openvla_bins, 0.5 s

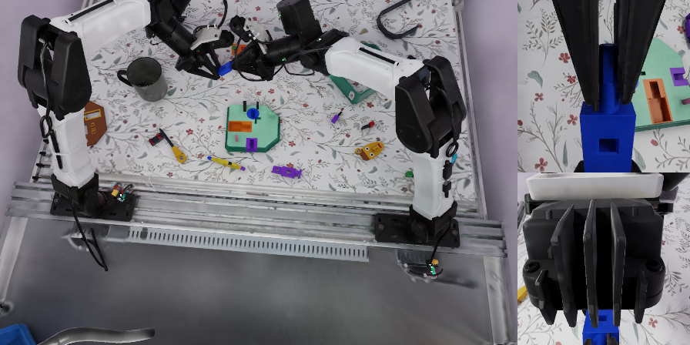R -53 -260 821, -89 9 45, 16 -86 48, 9. L -107 -251 854, 64 46 61, -16 86 -48, 23. Camera 854, 1 -31 -95

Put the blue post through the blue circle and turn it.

128 128 128 124 128 130 0 128 128 128 128 128 128 147
